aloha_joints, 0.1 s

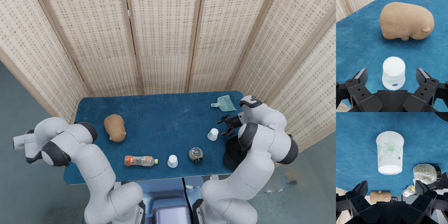R joints -36 29 8 -113 37 105 -10, 497 -350 124, -8 76 -64, -99 -10 0, 85. L joints 28 39 35 -103 -65 94 102, 437 635 121, 45 -62 -64, -81 -59 0, 85. Camera -111 25 1256, 55 -1 -84, 0 -100 1
[0.489, 0.687, 0.603, -1.797, -1.127, 1.639, 1.777, 1.00, -0.630, 0.498, 0.147, -1.973, 0.651, 1.834, -0.179, 1.00]

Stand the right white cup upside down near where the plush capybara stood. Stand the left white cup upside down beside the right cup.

[0.473, 0.693, 0.595, -1.816, -1.144, 1.661, 1.786, 1.00, -0.621, 0.514, 0.153, -1.984, 0.657, 1.868, -0.185, 1.00]
